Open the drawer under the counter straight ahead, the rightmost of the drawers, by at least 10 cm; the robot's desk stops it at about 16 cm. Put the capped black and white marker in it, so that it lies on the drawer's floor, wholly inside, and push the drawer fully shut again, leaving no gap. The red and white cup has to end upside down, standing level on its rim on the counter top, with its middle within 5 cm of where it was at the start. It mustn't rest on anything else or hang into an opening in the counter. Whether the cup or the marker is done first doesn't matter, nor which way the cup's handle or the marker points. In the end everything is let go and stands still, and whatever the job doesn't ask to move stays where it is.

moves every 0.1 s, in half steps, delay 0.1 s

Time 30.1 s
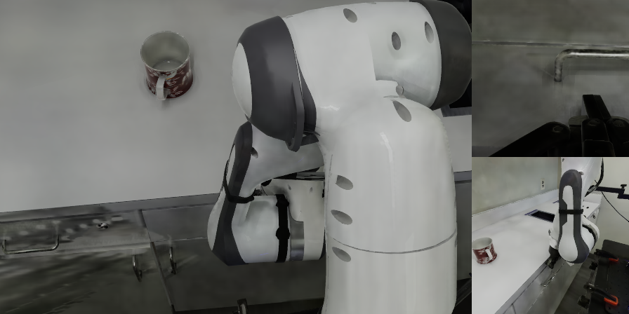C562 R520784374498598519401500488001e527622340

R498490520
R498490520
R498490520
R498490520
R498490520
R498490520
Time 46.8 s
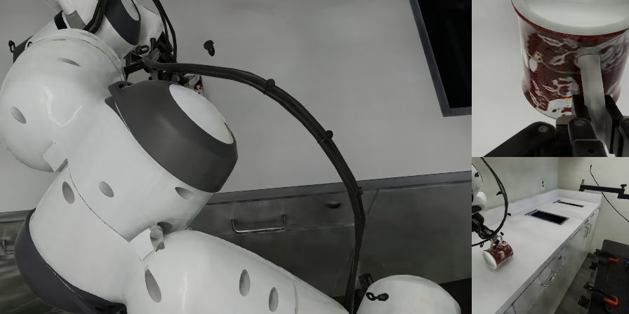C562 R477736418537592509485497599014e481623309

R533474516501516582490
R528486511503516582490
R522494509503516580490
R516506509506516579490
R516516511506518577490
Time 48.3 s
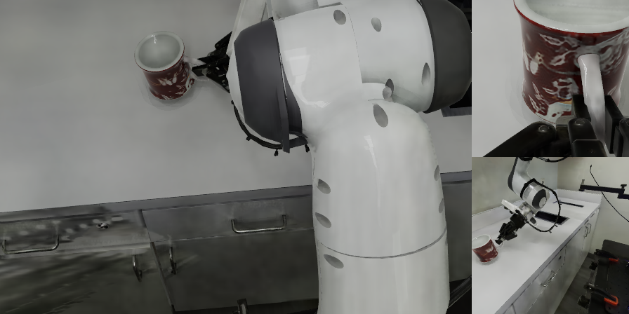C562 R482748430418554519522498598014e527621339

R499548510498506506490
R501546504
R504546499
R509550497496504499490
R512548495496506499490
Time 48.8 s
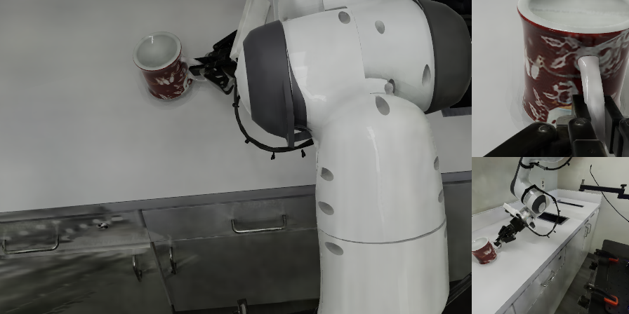C562 R480750432415549520523499597014e528626343

R512548495497506497490
R514546496497506497517
R514544494497504497517
R514544494495504496517
R514546494495504496508
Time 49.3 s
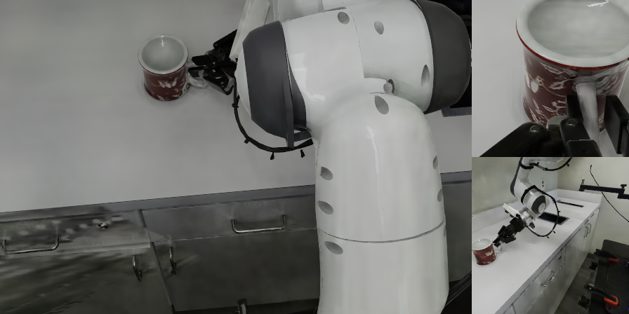C562 R480750433415549521523498597026e528627343

R514544494495504496500
R511532497
R508518500
hold
R498494501
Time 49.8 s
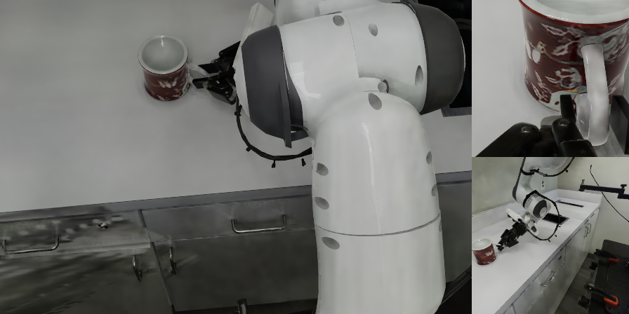C562 R482757432416550521525501597030e528630345

R496492499
R497494497
R512486493500502500515
R528476490500502500515
R553452484499502502512
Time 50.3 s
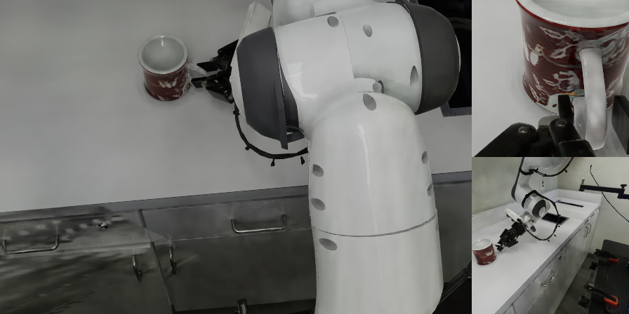C562 R482756432416550521524500597037e527630344

R571428473
R573396465
R571372459
R546396457
R523430459493498502500
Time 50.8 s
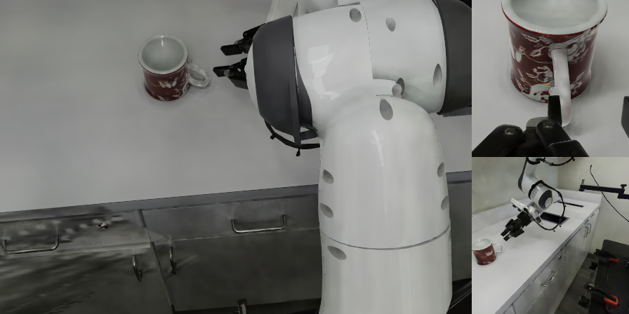C562 R495742433417550524526497597046e531622340

R506466460493496502500
R497490461492496500500
R498500466494496500500
R497498470494496500500
R498494479496498501500
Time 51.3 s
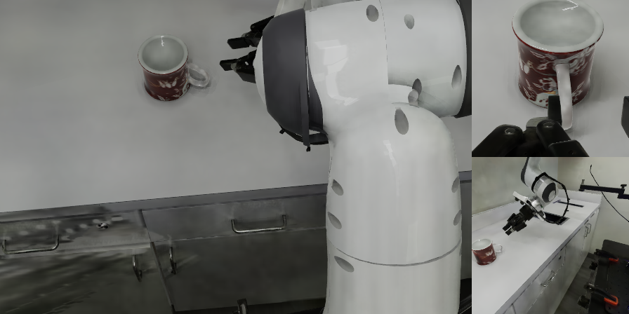C562 R495739430417550523526498597046e532617337

R498490487
R499490496
R502492499
R504498501
R505502504
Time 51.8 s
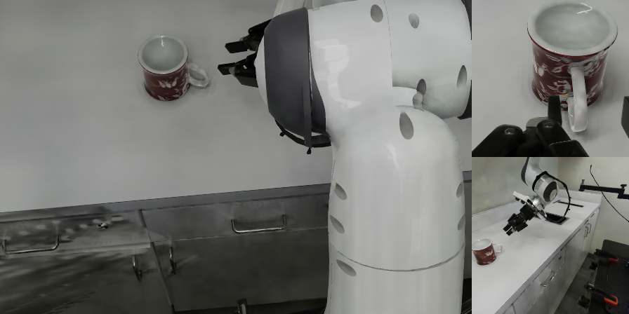C562 R495737428416550521525500597046e533615336

R503504503
R501504502
R499504502
R499504502
R499504502
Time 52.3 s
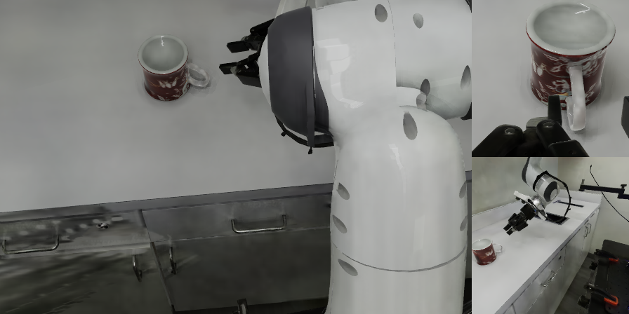C562 R495737428416550522525500597046e533615336

R499504502
R499504502
R499504502
R499504502
R499504502
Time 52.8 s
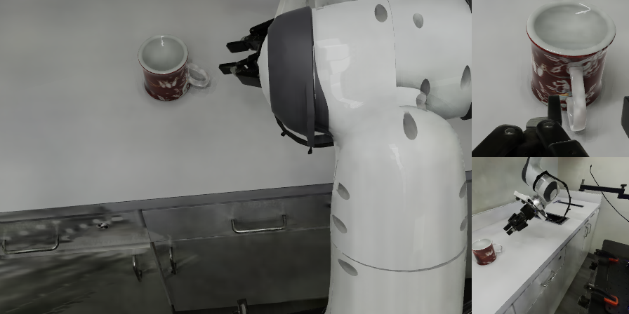C562 R495737428416550522525500597046e533615336

R499504502
R499504502
R499504502
R499504502
R501504504
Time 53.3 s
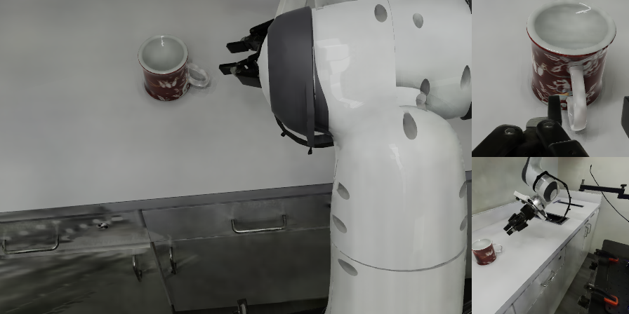C562 R495737428416550522525500597046e533615336

R501502504
R501502504
R501500504
done
